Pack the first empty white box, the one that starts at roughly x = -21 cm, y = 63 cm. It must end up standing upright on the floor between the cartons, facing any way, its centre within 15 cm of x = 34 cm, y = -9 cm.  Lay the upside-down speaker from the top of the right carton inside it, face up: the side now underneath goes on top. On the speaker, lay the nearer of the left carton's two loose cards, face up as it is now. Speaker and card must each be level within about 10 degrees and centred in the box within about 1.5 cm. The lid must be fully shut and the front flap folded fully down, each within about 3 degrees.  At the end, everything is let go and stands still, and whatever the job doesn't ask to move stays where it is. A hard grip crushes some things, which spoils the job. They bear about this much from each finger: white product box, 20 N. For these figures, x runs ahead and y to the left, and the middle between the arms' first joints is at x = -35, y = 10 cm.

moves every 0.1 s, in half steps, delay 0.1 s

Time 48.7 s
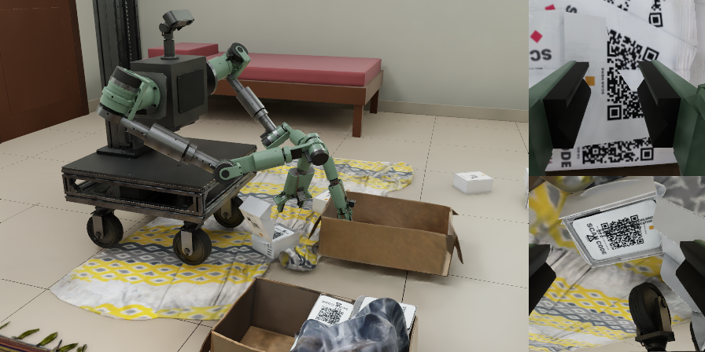C520 R522696688481591538412501453073e468636631 L585726710534592481468492406030e520648795

L491466474472500510495
L493472475470500511493
L491474474466500512500
L493492486472498510488
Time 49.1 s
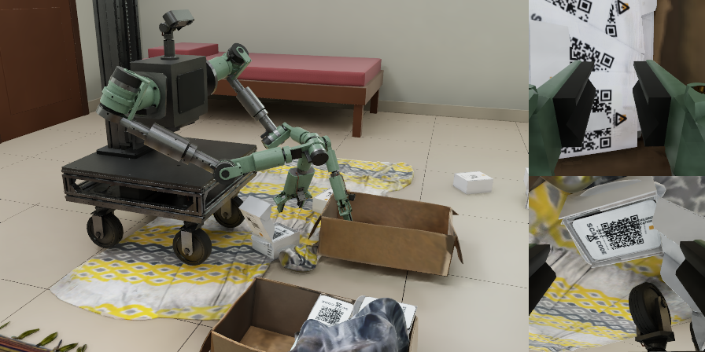C520 R522696688481591538412501453073e468636631 L583719705527589463469471409023e520650802

L497510497477498508490
L499510503485500505482
L502504506489500504490
L499502504
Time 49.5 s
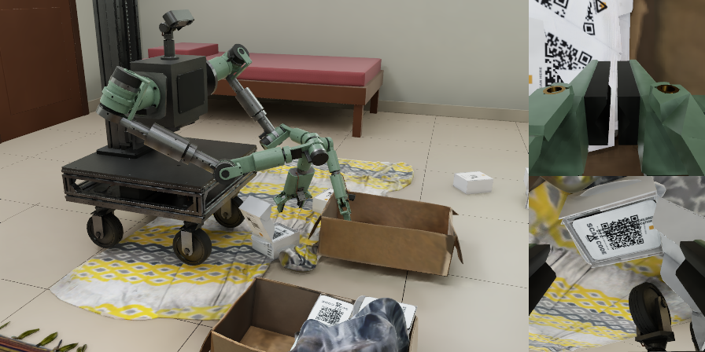C520 R522696688481591538412501453073e468636631 L582720704523583449471456415002e518653809

hold
L503484508
L505468515
L511456532
